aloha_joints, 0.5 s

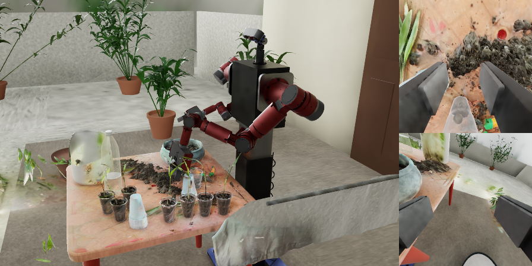R joints 53 -92 79 115 -50 -14 -154, 294 -437 136, 93 0 -36, 11 -95 29, 78. L joints -121 -116 125 -69 8 96 -48, 517 162 91, 25 -6 -97, 11 -99 9, 39. Camera 945 1678 879, -32 -88 -34, -94 34 0
[-2.115, -2.025, 2.189, -1.205, 0.132, 1.669, -0.842, 0.49, 0.927, -1.602, 1.372, 2.008, -0.881, -0.236, -2.679, 1.00]

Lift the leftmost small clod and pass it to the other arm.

[-2.363, -1.992, 2.019, -0.714, 0.068, 1.521, -1.038, 0.47, 0.927, -1.602, 1.372, 2.008, -0.881, -0.236, -2.679, 1.00]
